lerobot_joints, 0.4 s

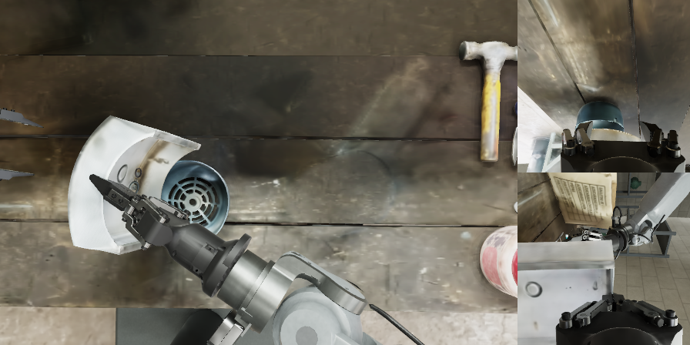R joints 30 14 -90 130 -22 -2 15, 428 -4 280, 53 84 -10, 0 12 99, 2. L joints 123 48 -58 -82 106 22 -59, 476 143 154, -13 -72 -69, 99 -17 0, 71. Camera 415 -213 804, 4 4 -100, 0 -100 -4
{"right_j1.pos": 29.6, "right_j2.pos": 14.1, "right_j3.pos": -89.8, "right_j4.pos": 129.7, "right_j5.pos": -22.3, "right_j6.pos": -2.5, "right_j7.pos": 14.8, "right_grip.pos": 2, "left_j1.pos": 123.1, "left_j2.pos": 47.9, "left_j3.pos": -58.0, "left_j4.pos": -81.7, "left_j5.pos": 105.5, "left_j6.pos": 21.7, "left_j7.pos": -59.0, "left_grip.pos": 79}

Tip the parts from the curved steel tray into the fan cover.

{"right_j1.pos": 19.4, "right_j2.pos": 11.0, "right_j3.pos": -95.1, "right_j4.pos": 121.1, "right_j5.pos": -27.7, "right_j6.pos": 4.7, "right_j7.pos": 43.6, "right_grip.pos": 0, "left_j1.pos": 123.0, "left_j2.pos": 47.9, "left_j3.pos": -58.0, "left_j4.pos": -81.7, "left_j5.pos": 105.5, "left_j6.pos": 21.7, "left_j7.pos": -59.0, "left_grip.pos": 79}
